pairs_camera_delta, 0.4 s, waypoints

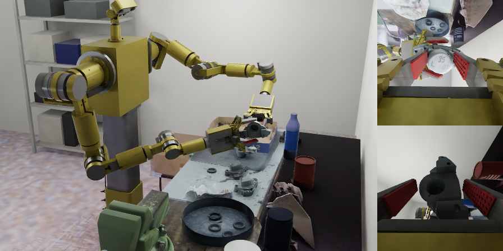R 267 17 1732, 95 -25 19, 17 91 38, 82. L 270 7 1763, -30 63 -72, 95 10 -30, 51. Camera 879, 0 -94 -34

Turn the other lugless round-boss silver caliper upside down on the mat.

R: position x=+2 y=+0 z=+2 rotation rx=-0.3 ry=+0.0 rz=-0.1 grip=+1 | L: position x=+0 y=+0 z=-1 grip=-40
